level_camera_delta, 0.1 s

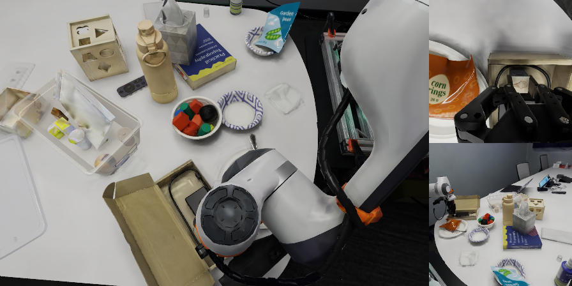R 22 633 61, 1 100 2, -81 2 -59, 30. Camera 666, 0 89 46, 100 0 0

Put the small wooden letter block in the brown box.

R498502497497499502513
